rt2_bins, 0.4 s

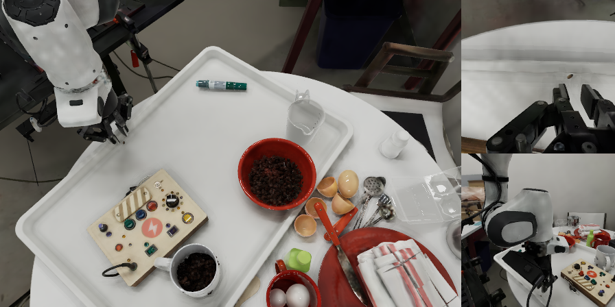R 351 -118 51, 0 0 -100, -5 100 0, 18. Camera 782 -222 659, -31 34 -89, 75 66 -1

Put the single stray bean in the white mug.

0 128 129 117 127 129 130 197
